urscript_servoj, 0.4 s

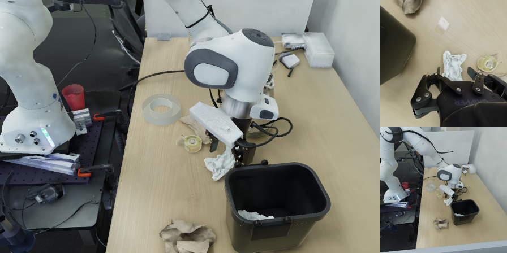R joints -18 21 -7 -123 -5 138 -52, 485 -251 27, -16 -8 -98, -50 87 1, 83. Camera 311 -756 656, 12 71 -69, 99 -16 0
servoj([-0.3113, 0.3649, -0.1212, -2.1395, -0.0901, 2.4135, -0.9001])
rq_move(12)

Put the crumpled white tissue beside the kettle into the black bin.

servoj([-0.3129, 0.3773, -0.1212, -2.1403, -0.0901, 2.4271, -0.9006])
rq_move(10)
